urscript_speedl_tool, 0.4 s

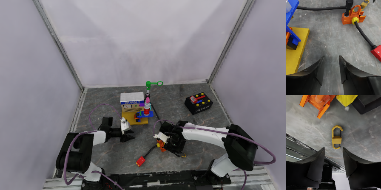R 205 848 275, 2 100 -3, 48 2 88, 44. L -78 834 379, 93 32 18, 19 -2 -98, 36. Camera 893, -1 76 66, 100 2 0

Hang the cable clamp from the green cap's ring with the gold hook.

speedl(in_tool([-0.001, 0.000, 0.002, -0.01, 0.00, 0.00]), a=5) # right
rq_move(124) # right
speedl(in_tool([0.000, 0.000, 0.000, 0.00, 0.00, 0.00]), a=5) # left
rq_move(149) # left
